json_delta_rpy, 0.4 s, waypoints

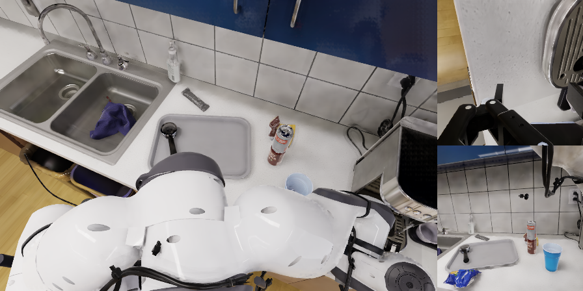R 342 -696 240, 33 -34 -88, 93 0 35, 73. Camera 86 -300 1003, 49 21 -84, 39 -92 0

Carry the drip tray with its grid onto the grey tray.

{"arm": {"position": {"x": 91.9, "y": -38.3, "z": -52.3}, "rotation": {"roll": 0.1, "pitch": 0.8, "yaw": -0.5}, "grip": 0.83}}
